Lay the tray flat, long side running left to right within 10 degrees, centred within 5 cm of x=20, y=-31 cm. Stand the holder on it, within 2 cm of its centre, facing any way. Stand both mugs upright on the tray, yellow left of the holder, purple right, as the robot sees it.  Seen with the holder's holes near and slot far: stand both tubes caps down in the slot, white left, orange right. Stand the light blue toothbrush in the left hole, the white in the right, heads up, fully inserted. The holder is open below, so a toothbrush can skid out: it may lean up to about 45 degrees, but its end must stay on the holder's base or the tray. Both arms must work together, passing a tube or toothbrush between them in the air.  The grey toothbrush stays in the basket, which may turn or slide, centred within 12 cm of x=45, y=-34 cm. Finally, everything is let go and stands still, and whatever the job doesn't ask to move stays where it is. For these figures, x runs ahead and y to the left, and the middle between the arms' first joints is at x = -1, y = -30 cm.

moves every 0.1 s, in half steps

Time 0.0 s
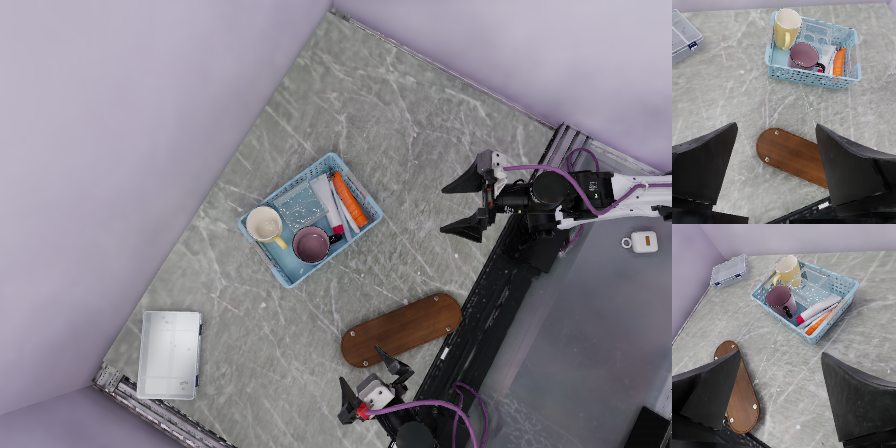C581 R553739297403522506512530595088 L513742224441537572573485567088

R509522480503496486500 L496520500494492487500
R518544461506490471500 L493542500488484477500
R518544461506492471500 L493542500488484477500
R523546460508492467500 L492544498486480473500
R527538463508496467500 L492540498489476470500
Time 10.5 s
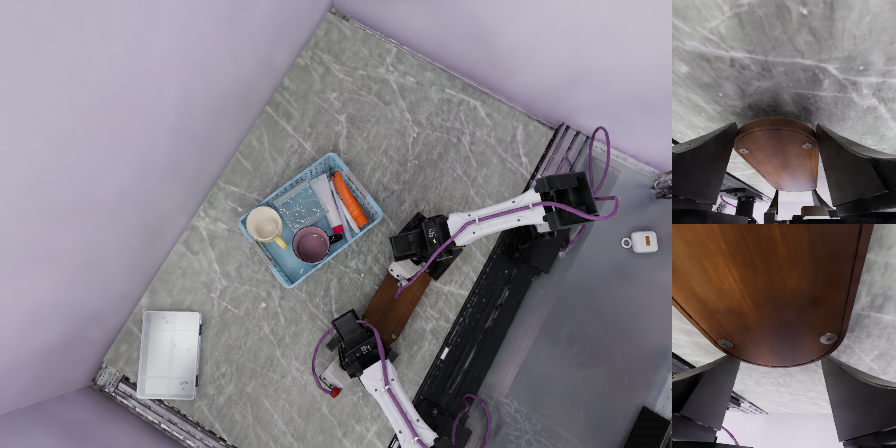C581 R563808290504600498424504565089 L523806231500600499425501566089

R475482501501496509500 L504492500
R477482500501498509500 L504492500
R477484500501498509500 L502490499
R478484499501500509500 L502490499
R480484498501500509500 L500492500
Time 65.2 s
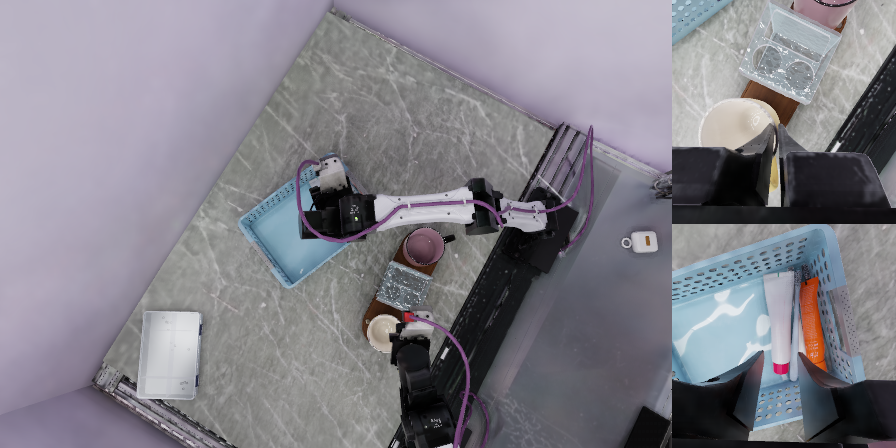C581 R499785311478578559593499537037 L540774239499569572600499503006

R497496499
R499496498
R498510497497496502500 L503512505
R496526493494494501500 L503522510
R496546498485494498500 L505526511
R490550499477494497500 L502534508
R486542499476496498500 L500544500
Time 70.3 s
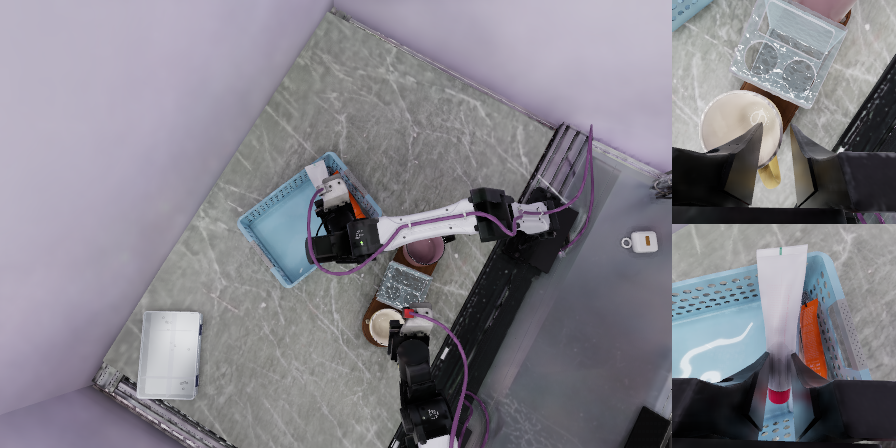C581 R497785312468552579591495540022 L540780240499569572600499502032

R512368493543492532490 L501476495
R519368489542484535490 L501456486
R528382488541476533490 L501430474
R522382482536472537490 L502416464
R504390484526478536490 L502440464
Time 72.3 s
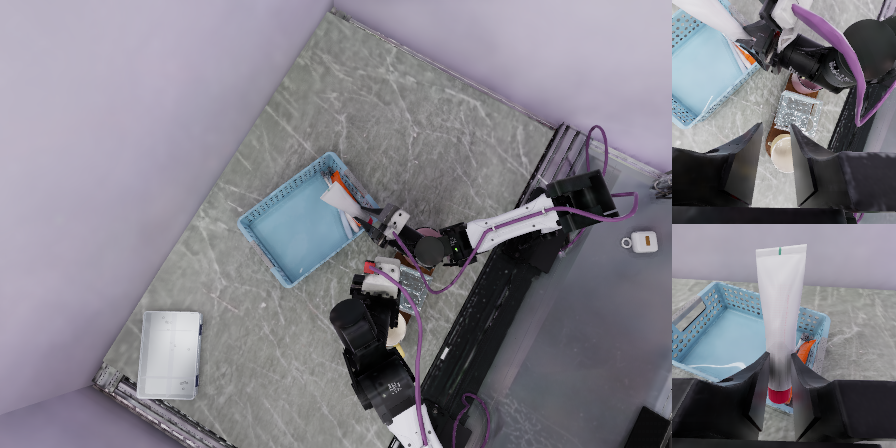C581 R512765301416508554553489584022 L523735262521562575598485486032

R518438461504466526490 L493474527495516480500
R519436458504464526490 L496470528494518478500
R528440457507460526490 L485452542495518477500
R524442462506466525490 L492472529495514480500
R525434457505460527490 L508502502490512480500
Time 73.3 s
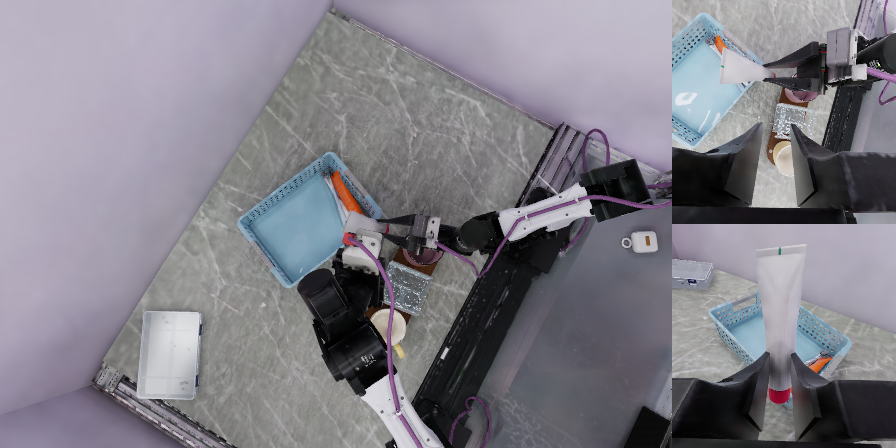C581 R521759291401496514515482597022 L519727269533561572594476477032

R529438459508458528490 L505506497498502492500
R534446460509458527490 L503508501497502495500
R530444468506466525490 L503510501
R527440467504470526490 L501508502
R528444469504472526490
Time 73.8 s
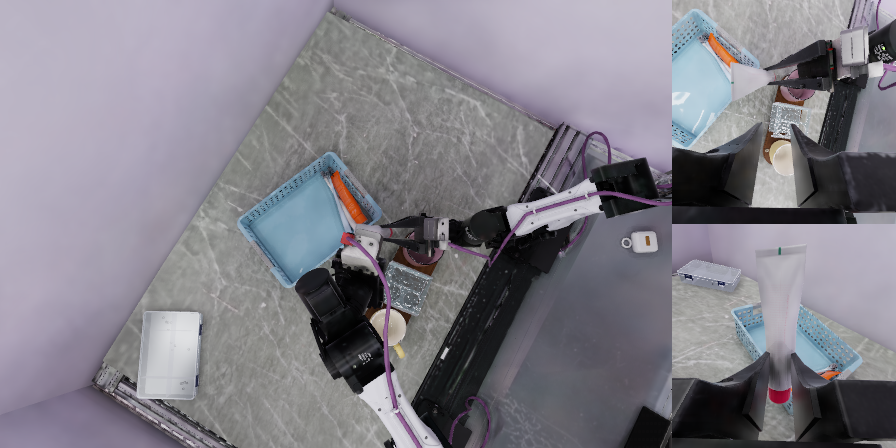C581 R524757287400492498500478597022 L520727269536561571593473477032

R530450472505472523490
R531450474505472523490
R531446474504472526490
R530450472503474524490
R526456477504480521490
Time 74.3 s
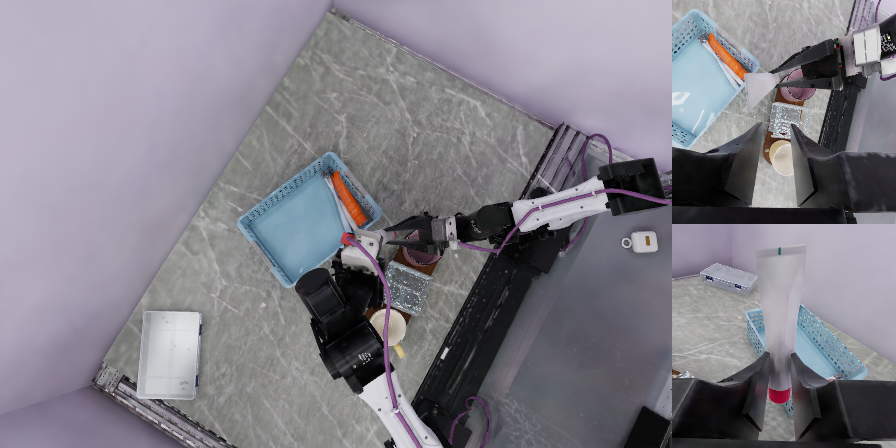C581 R527755284402490485488475596022 L520727269536560571593473477032

R521456480501486521490
R519454486501490521490
R519456489498492520490
R518456491498492520490
R518458491498494520490
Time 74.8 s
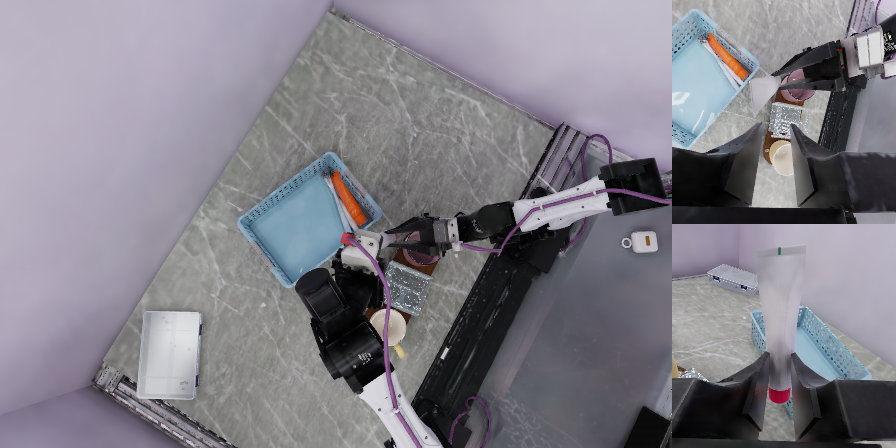C581 R528755283402488482485473595022 L520727269536560571593473477032

R516458492497494518490
R510466494498496515490
R504478495499498510490
R501492497
hold
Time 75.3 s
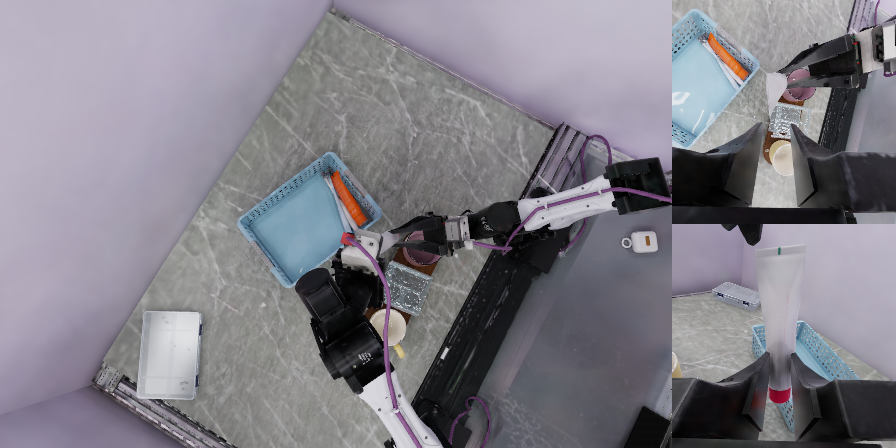C581 R529749282404480480486473595022 L520727269536560571593473477032

R500506500
R498510501
R498508501
R498508501
R498508501
R498508501
R498508501
R498508501
R498508501 L502510515501498497500
R498508501 L506520529500498496500
R498508501 L508526540500496493500
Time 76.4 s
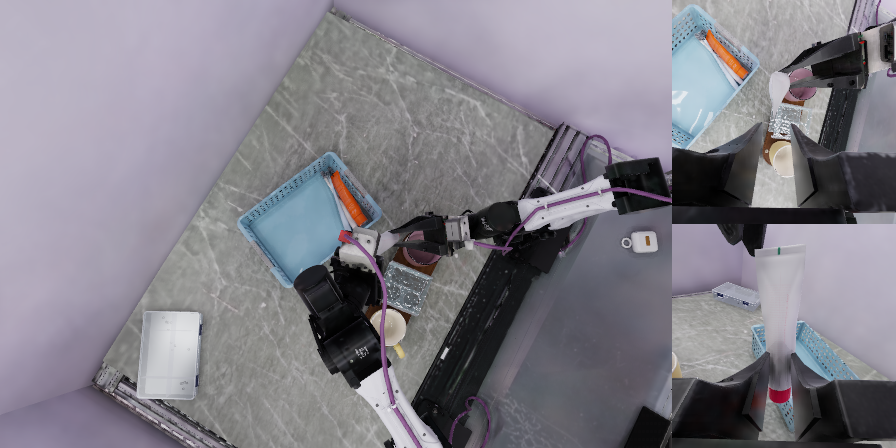C581 R529749282404480480486473595022 L520730271536561570593471477032

R498506501 L510518543501496495500
R498504501 L509516541501496495500
L506514536502494496500
L504516533501494497500
L503518528
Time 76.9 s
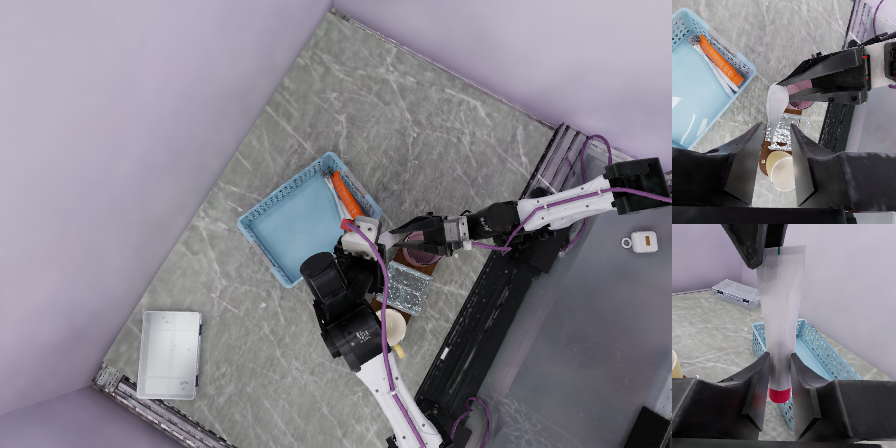C581 R529750282404481480485473595022 L522734276538560571592468477032

L504508526
L504510526
L505510523
L504508521
L500506516
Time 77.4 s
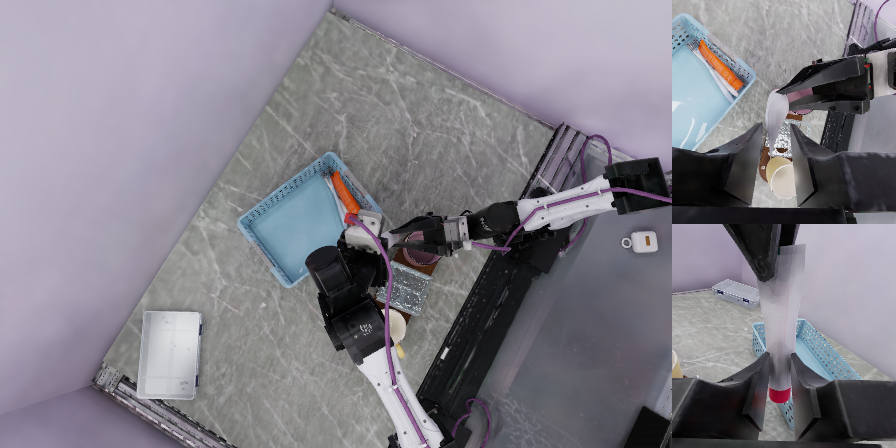C581 R529750282404481480485473595022 L523735279538559571592469477032

L498504513
L499504510
L498504508
L498504508
L500504507
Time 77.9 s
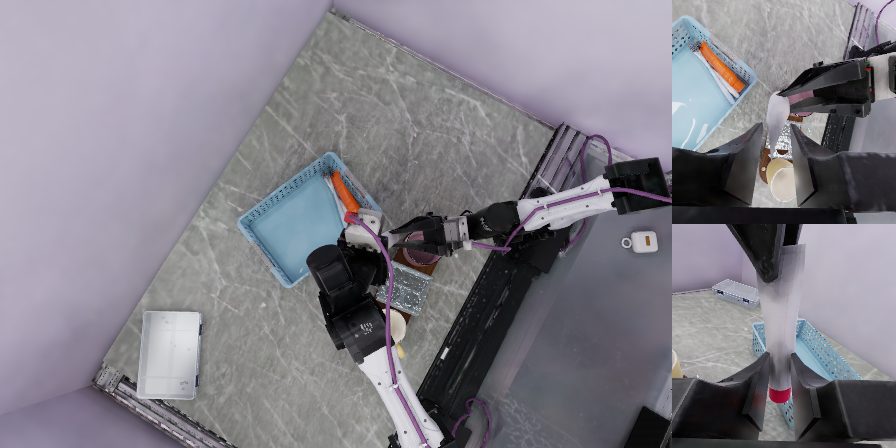C581 R529750282404481480485473595022 L523735279537559572593469478032

L499504505
L500504504
hold
hold
hold
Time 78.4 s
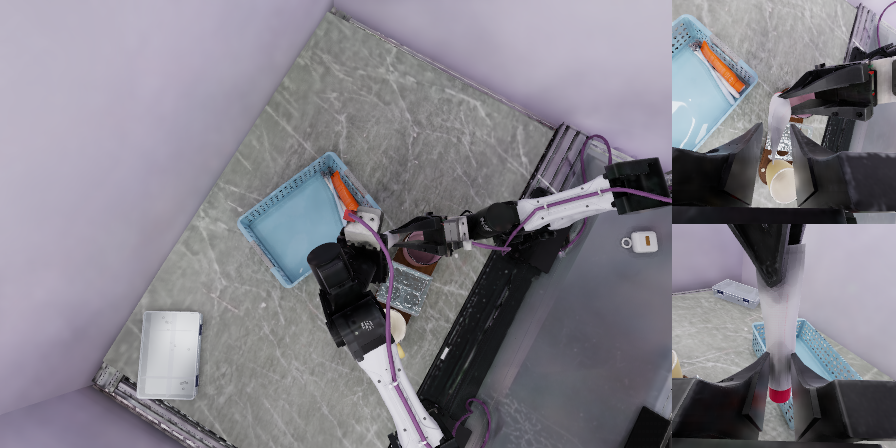C581 R529750282404481480485473595022 L523736280536559572593469479032

hold
L500500500500502500468
L500500500500502500468
L502500499500502500480
L505498497501502497492
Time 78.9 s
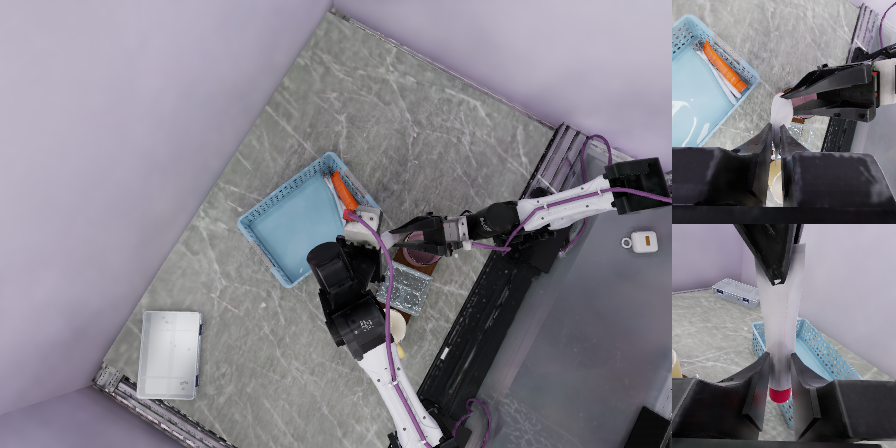C581 R529750282404481480485473595022 L522736280535560572593469480009

L505496497501502497492
L505496497501502497492
L505496497
R500496500 L505496497
L505496497
L505496497
L505496497
L505496497
L505498497
L505496497
L503498498
L503498498
L503498498
L505498497
L503498498
R500498500498500501524 L503498498
R500498500500500500524 L503498498
R500498500500500500523 L503498498
R499506498 L497498502
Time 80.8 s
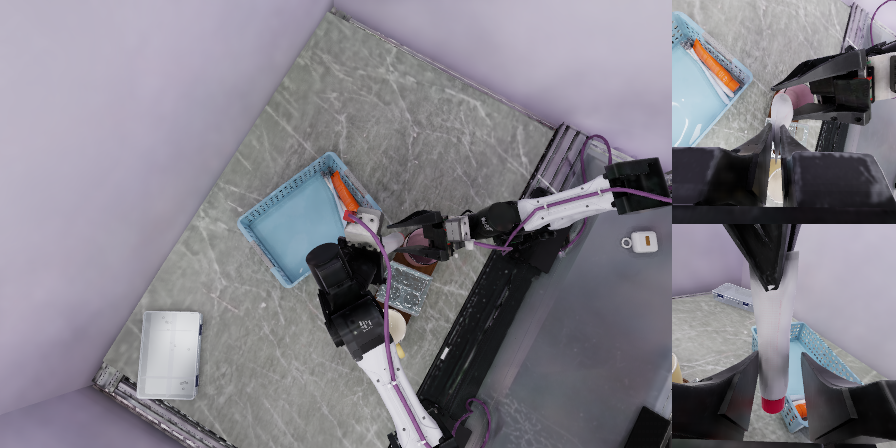C581 R529748282404479480486473595045 L524736279539559571591466478009

R499510498 L491500505501496506492
R500508500 L490500506501496506492
R498508501 L490500506501496506492
R498508501 L491500505501496506492
R500508500 L490500503501496506492
R500508500 L491500505501496506492
R500506500 L491498505
L493498504
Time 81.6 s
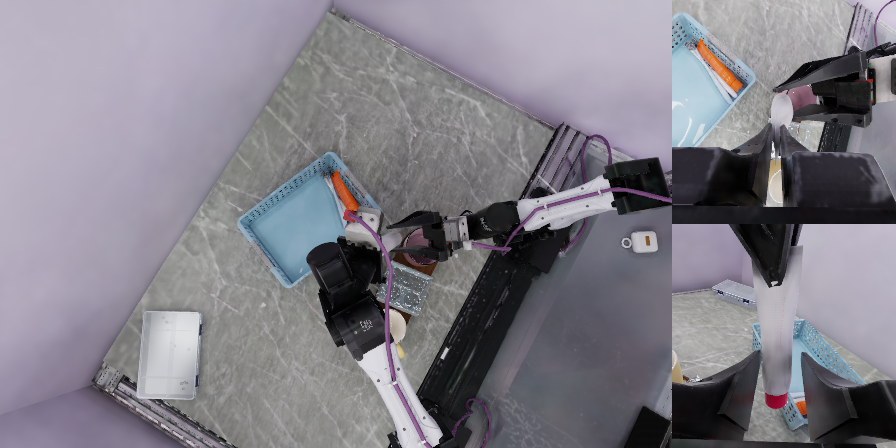C581 R529750282404481480485473595045 L523736280537559571592468479009

L497498502
hold
hold
hold
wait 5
R519500505
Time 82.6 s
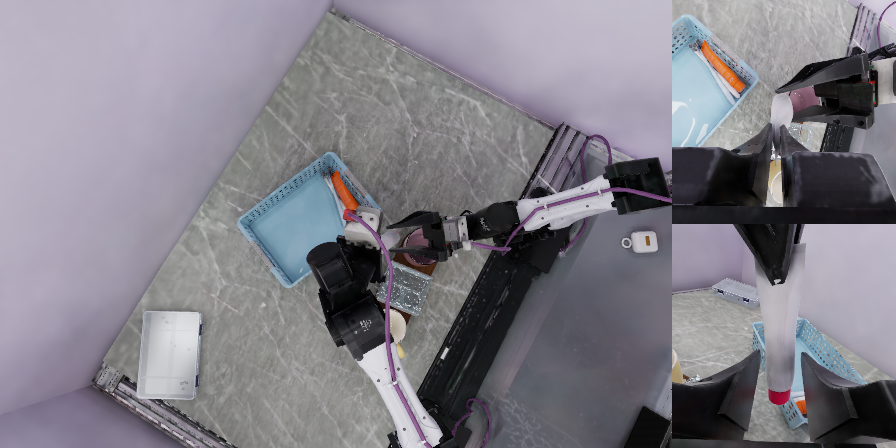C581 R529750282404481480485473595045 L523736280536560572593469479009

R540504511
R567514518498502501500
R585538521499502494500
R566556516502502487500
R537566527498512478500
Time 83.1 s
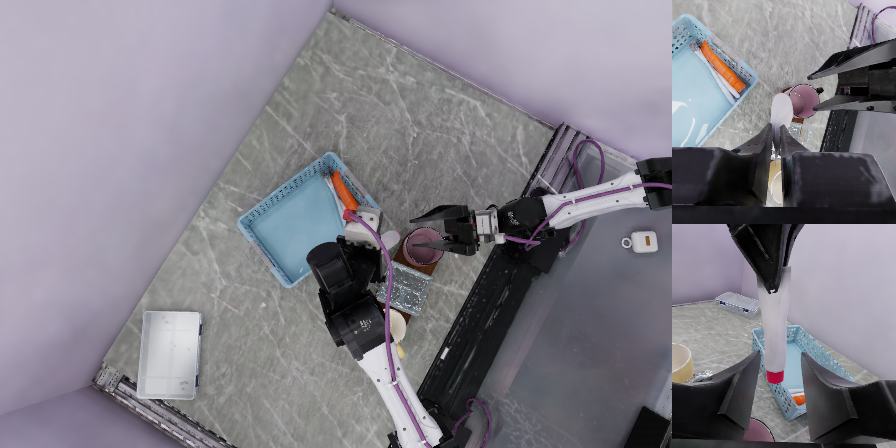C581 R541744285406473481488473596045 L523736280536560572593469479009

R514576538496522470500
R500590554491532459500 L519502486489496509492
R497588565488540458500 L538506474477492521492
R494584571486544457500 L556510461468488531492
R490572576485548460500 L559508450462486537492
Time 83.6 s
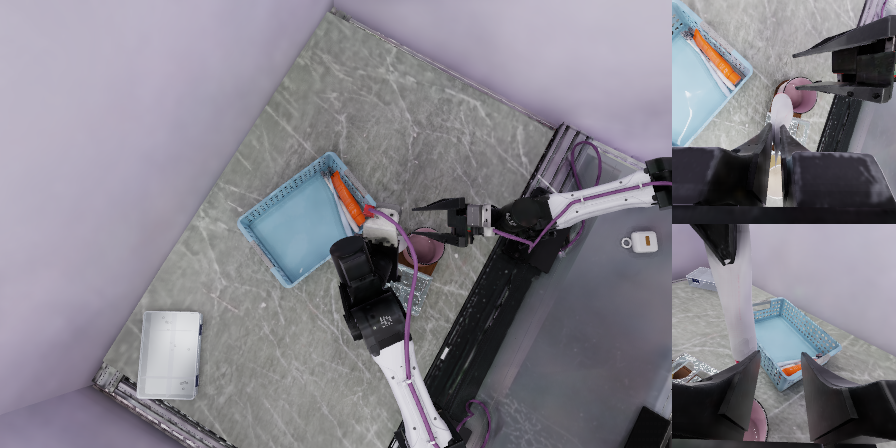C581 R542752292401486496500477597045 L529738280533566567594473481009

R488558577484548463500 L548506445460480543492
R488556580484550463500 L536504443461476544492
R492562580483550461500 L520516448466476540492
R494564579483550461500 L510524452470476535492
R497564579484550463500 L490534464478480525492
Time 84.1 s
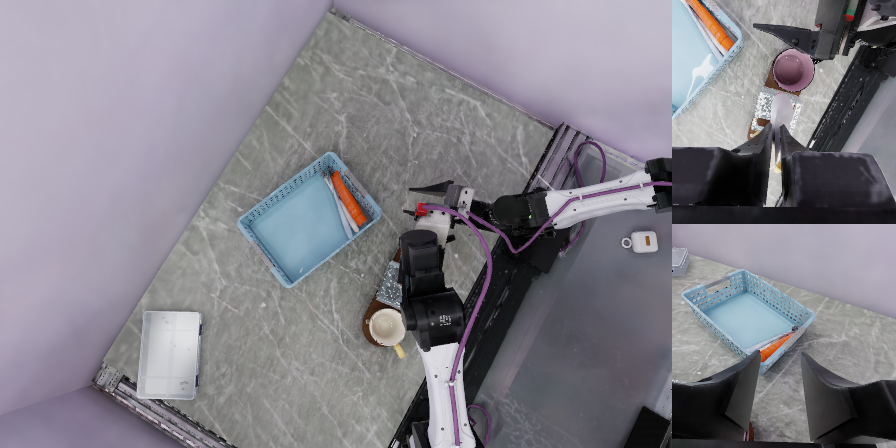C581 R539756305403504524523483596045 L543740273514583553599491488009

R498562578483550464500 L479542473485484518492
R500562577484550465500 L475540482491488512492
R502560576484550465500 L479530496499492510492
R502560573484550465500 L481508507505494509492
R505558574484550465500 L483496510507494508492
